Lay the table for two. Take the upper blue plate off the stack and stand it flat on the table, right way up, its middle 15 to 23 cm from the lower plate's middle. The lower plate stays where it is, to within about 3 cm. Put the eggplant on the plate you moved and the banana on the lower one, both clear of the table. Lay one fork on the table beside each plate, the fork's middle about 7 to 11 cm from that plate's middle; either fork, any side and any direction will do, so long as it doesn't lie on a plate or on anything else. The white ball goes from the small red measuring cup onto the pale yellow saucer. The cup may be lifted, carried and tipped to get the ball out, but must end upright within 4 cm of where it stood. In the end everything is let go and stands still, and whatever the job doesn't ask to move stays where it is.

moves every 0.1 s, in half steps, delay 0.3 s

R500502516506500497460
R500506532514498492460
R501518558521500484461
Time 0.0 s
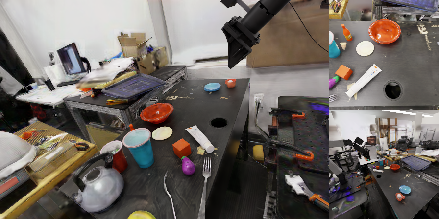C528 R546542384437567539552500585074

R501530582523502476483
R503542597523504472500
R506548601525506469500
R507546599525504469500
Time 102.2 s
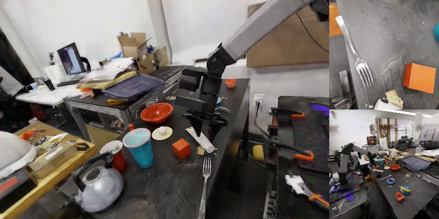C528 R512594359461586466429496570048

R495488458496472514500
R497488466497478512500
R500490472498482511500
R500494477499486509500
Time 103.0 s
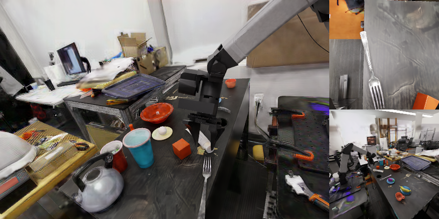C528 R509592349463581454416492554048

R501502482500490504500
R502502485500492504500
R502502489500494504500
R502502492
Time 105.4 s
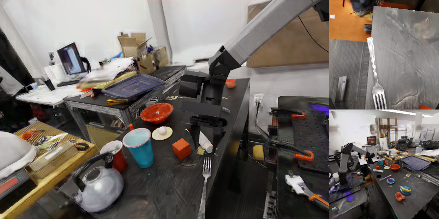C528 R508592345463579451413489548048

R492510479499494497482
R483520453500488496493
R476530435499482495508
R470538429500480493500
R469552442499484490500
R476560458500488488500
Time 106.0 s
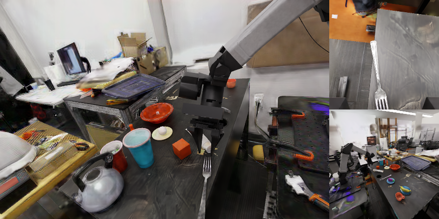C528 R508592340465579449411489544031

R484568477499494486500
R489572487499496486500
R489566496499498486500
R488556497500500488500
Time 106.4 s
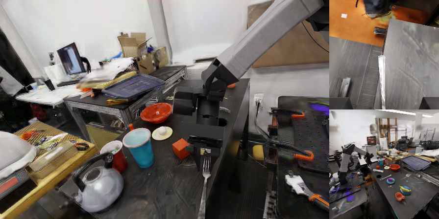C528 R505598329473580446407492535029

R487544499501500491500
R489538498500500493500
R489532498500500493500
R492528498
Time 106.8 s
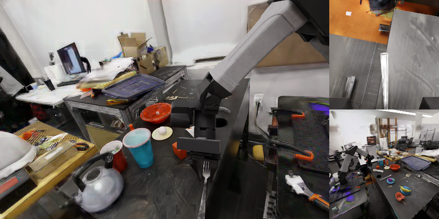C528 R504606329478581446406497535029

R492524498
R494520499
R494520499
R494522499
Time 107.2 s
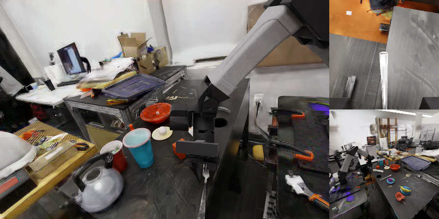C528 R504607329478581445406498535029

R499520497500500496471
R505514499500500496471
R502508501501500498484
R498508503502500501495
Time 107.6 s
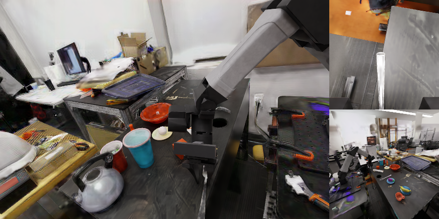C528 R503609328479581445406499535023

R498508503502500501495
R498508503502500501495
R494498503502500504495
R491486504503500506495
R491462507503500511495
R494438510503502515495
R501420514503502518495
